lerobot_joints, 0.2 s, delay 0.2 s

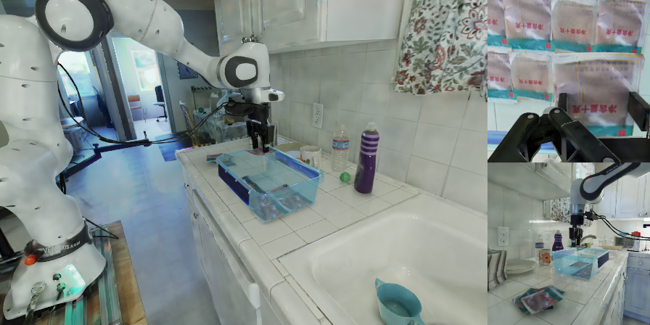R joints -20 16 19 -105 -7 121 6, 627 -28 148, 0 -2 -100, 5 100 -2, 64. Camera 156 -695 438, 47 79 -38, 84 -53 -7
{"j1.pos": -19.6, "j2.pos": 16.2, "j3.pos": 19.0, "j4.pos": -104.8, "j5.pos": -7.2, "j6.pos": 120.8, "j7.pos": 5.5, "grip.pos": 73}

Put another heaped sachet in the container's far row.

{"j1.pos": -19.4, "j2.pos": 22.0, "j3.pos": 16.8, "j4.pos": -106.2, "j5.pos": -8.7, "j6.pos": 128.5, "j7.pos": 8.1, "grip.pos": 62}
